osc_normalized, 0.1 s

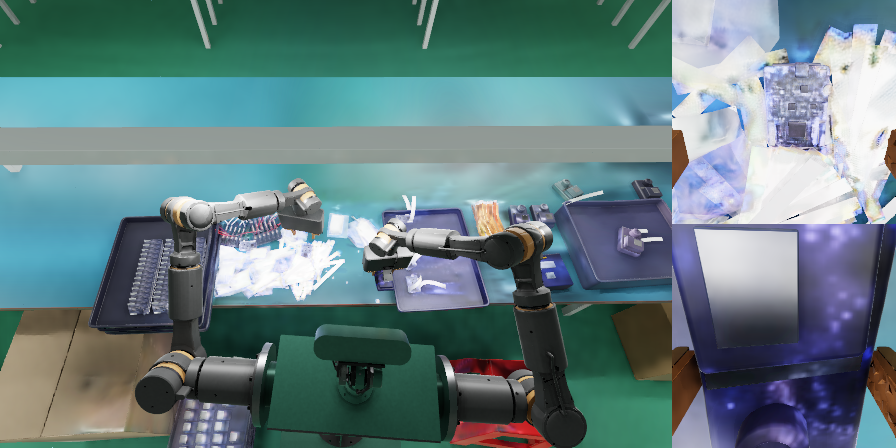R 378 -92 103, -1 1 -100, -18 98 1, 53. L 503 178 95, 2 0 -100, -13 -99 0, 60. Camera -92 40 1170, 51 2 -86, 6 -100 1

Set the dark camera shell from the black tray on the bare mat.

[-0.020, 0.104, -0.114, 0.012, -0.001, -0.057, -0.06, 0.007, 0.008, -0.034, -0.001, -0.006, 0.005, -0.63]
